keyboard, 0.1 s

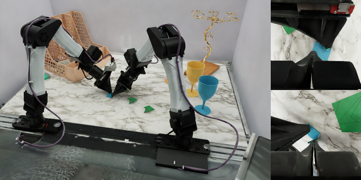R -105 666 954, -62 77 14, 76 63 -16, 0. L -129 666 981, 77 62 -15, -17 -2 -98, 0. Camera 687, 0 56 83, 100 0 0

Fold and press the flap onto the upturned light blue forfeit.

R> a1 f1 w1
